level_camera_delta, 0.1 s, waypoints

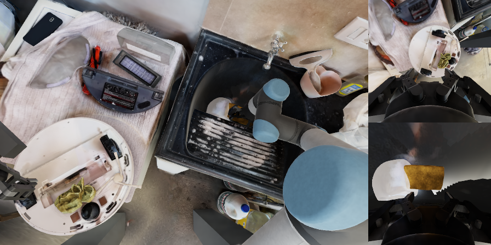R 351 890 229, -4 99 -12, 94 0 -33, 85. L -289 499 15, -1 100 -1, 76 0 -65, 85. Camera 935, 11 97 24, 99 -12 0

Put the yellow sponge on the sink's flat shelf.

R500501535509503497501
